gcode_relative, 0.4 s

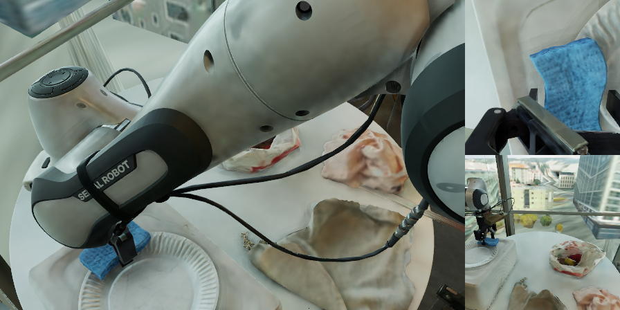R 578 354 182, -2 1 -100, -99 -13 2, 70. Camera 139 389 813, 59 -37 -72, -53 -85 0

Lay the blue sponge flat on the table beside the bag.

G91 G1 X-0.1 Y0.5 Z-0.6 A-0.2 B-0.2 C0.1 S70.6
